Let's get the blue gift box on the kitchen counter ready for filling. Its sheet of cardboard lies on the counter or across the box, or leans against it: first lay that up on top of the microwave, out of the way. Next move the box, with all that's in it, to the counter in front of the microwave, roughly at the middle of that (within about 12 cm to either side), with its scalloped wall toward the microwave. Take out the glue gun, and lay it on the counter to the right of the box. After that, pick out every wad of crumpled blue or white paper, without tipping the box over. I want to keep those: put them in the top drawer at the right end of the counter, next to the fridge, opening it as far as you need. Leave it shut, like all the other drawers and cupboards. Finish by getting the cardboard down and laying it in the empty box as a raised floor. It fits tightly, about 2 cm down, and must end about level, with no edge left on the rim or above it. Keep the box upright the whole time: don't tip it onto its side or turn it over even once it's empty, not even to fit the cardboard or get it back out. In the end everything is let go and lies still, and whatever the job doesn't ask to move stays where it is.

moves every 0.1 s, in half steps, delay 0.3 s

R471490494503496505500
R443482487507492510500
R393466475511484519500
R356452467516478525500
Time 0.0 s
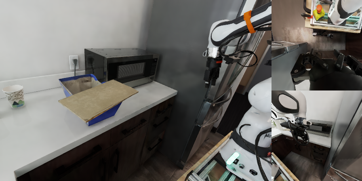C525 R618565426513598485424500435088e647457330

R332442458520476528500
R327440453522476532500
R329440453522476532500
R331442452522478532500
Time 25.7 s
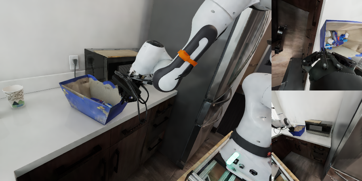C525 R495592403470593520421464549005e596460361

R620500525496468497495
R615500527496468497495
R608500531496466497495
R603498535495466498495
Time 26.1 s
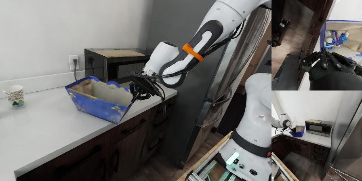C525 R509592411468594515413465535005e605457363

R597498541494464496495
R591498543492464497495
R582498547490464498495
R572498550490466498495
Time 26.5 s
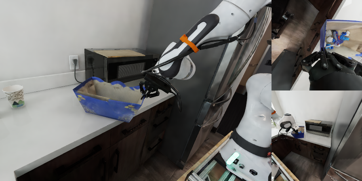C525 R524592422466593512408465518005e611456364

R561498555490466498495
R555498560491466500495
R549500565491466500495
R541502572491466500495
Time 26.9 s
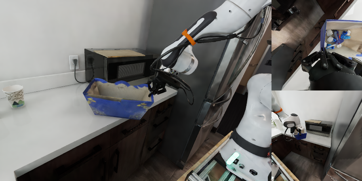C525 R535591432467594506406466504005e614455366

R532502576493466499495
R524502579493466499495
R521504581493466499495
R518504584493466499495
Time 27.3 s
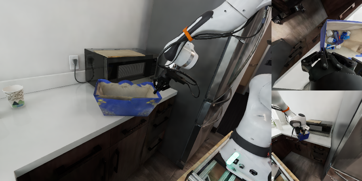C525 R545591446466594499407466487005e613456371

R515504588495468498495
R512502592495468498495
R511502592495468498495
R509502593493470499495
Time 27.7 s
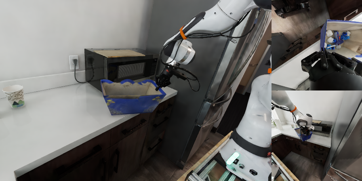C525 R549591460467594493410467472005e607460377

R508502596493470499495
R506502597493470499495
R502500598494470496495
R501500599494472496495
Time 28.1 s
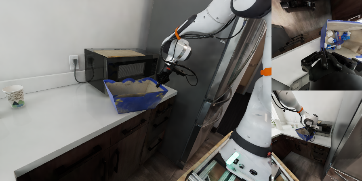C525 R552591472469594489415467460005e601465384

R499500596494472496495
R501500590494474496495
R503500585494476496495
R504500582494478496495
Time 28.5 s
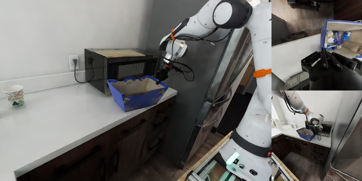C525 R554591487470594485421467448005e596473394

R505500580495478494495
R506500579495478494495
R508500574495480494495
R509500571497482493495
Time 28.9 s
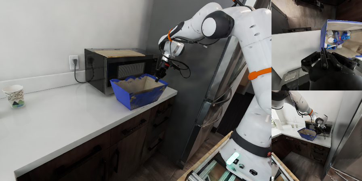C525 R554591500471594481428466439005e594483404

R508500549496488491495
R507500530496492491495
R507500514496496491535
R508498507498498492535
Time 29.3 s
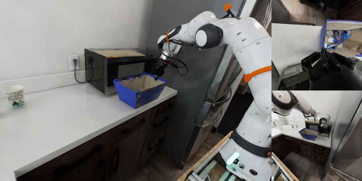C525 R554592510472594478435465433005e594492413

R508498503497500493533
R508494498497500493523
R505490496496502495515
R502488495496502495506
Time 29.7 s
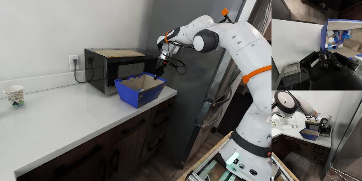C525 R555593513474594477436466431021e594497416

R500492496
R498496496
hold
hold
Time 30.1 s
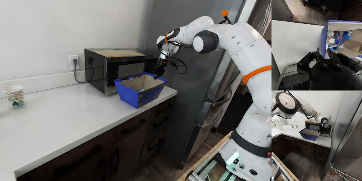C525 R556592513477594476436467431040e595498416

hold
hold
hold
hold
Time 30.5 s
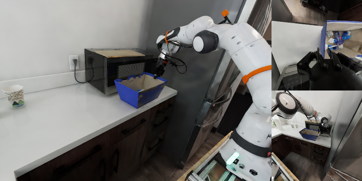C525 R555591513477594476435467432040e595498417

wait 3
R507470506
R512440512
R504408494503498496523
R491386471505494491523
R460384426510488484520
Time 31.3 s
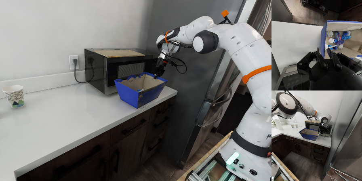C525 R556590513477594476435467432040e595497416

R434388389511484477511
R420426359512482474500
R417464344514480473500
R427512346515480475500
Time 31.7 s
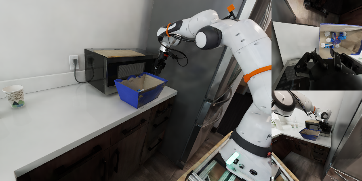C525 R553576512483596478437472428063e595492412

R437548353515482475500
R447574359514482478500
R449588365515482480500
R463580389513486485500
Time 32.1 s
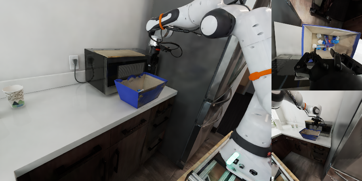C525 R538569492501599484442487419064e588481398

R474564408508488489500
R494536441505494496500
R507514468
R513500485
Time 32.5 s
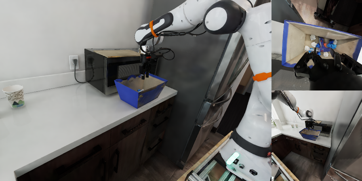C525 R527581475515598491449500414064e582478388

R513496490
R513496490
R512498488
R513500485
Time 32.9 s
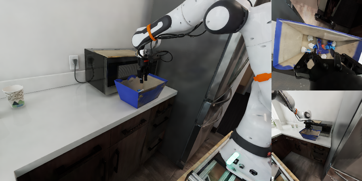C525 R526585471518598492450502413064e581478386

R512504483
R508508485
R505508491
R501506497
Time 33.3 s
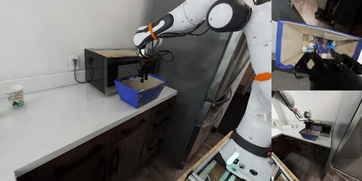C525 R527583471515599493450501413064e582476385

R501504502
R500500504
R499500507
R498500505
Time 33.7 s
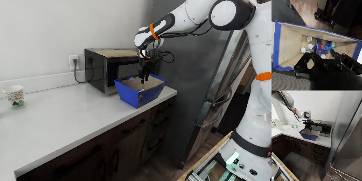C525 R527584469515599492450501413064e583475384

R498500505
R497500504
R497500504
R497500504
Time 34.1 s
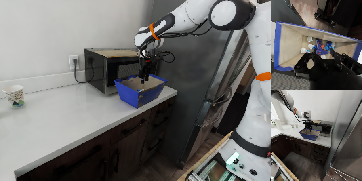C525 R528584469515599493450501413064e583475384

R497500504
R497500504
R497502504
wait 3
R505528502
R512554501497500499500
R521600501496500497500
R529638500494500496500
R531652494493500499500
R526650490492502502500
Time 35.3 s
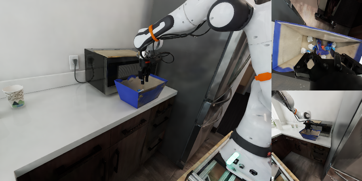C525 R529589470517598493451502413064e581478385

R516614488495502504500
R509580487496502506500
R502550486497502508500
R499534485495502509500
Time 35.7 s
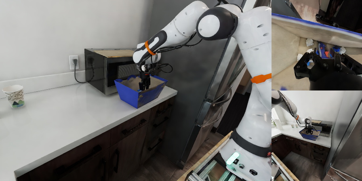C525 R534611470522597491451503413064e576484389

R499530485495504509500
R502532486495504509500
R503526488497504508500
R501518488497504508500
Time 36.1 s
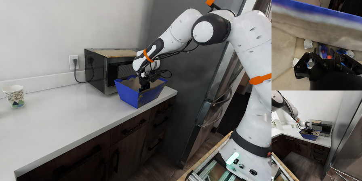C525 R535618469522597492452503412064e574488391

R498510487497504508500
R497504488497504508500
R496504486497504508500
R498504486495504509500
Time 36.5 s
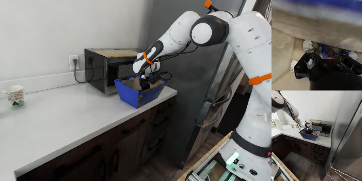C525 R535621469522597492452503412064e573489391

R500502487496502506500
R502496490
R501492493
R501492493
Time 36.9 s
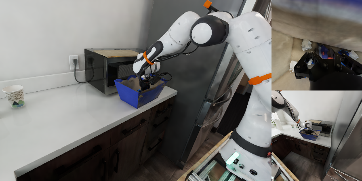C525 R535622469520598491451502413064e574489392

R500494496
R499496498
hold
R500500500500500500460
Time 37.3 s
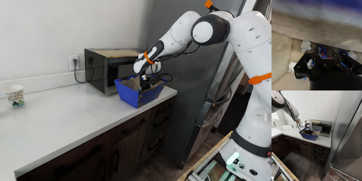C525 R535621468518598490450500413064e575488392

R501502502500500500460
R501502502500500500460
R501500502500500500460
R501500502500500500460
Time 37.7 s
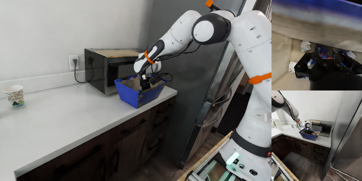C525 R535621467518598490451500413055e575488392

R501500502500500500460
R501500502500500500460
hold
hold
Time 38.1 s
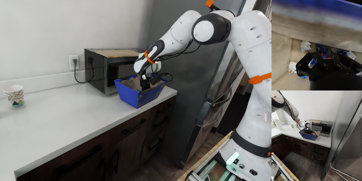C525 R535621467518598490451500413048e575488392

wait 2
R497484504
R496468506
R497450508
R498434510
R501410511495500498490
R505390511489500496490
R506372513487498495490
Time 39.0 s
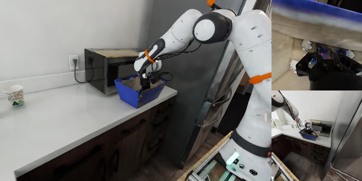C525 R534618469516598490450500413048e577486392

R507364514486498493490
R505362515486498493490
R504362514486498493490
R504366514486498493490
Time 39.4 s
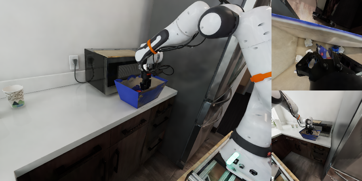C525 R533602470514598485450494414048e581481391

R504368514486496493490
R502386514488496493490
R502406513488498493490
R500442509492498493490
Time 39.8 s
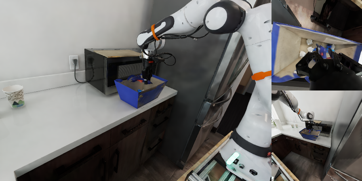C525 R533584471513597478450488414048e585478391

R500470504495498494490
R499490503497498493490
R500498500497498493490
R501498502498500492490
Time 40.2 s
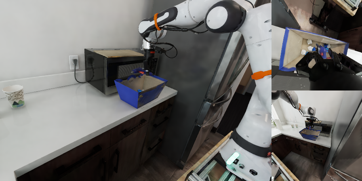C525 R533570473513596474451484414048e587477393

R500498504498500492490
R499498507499500494490
R499498507501500493490
R501500506
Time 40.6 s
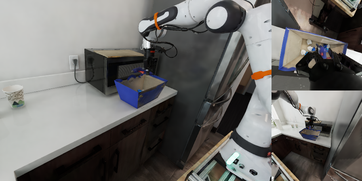C525 R533570472514595473451483414048e587478393

R502500504
hold
hold
hold
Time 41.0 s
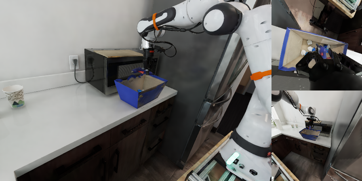C525 R533570473517595473452484414048e585480394

hold
hold
hold
R518486516503504501490
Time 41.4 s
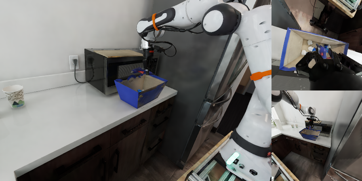C525 R533570473517595473451485414048e585480394

R538476533504506500490
R566460560508512498490
R585448577510516498490
R592446582512518497490
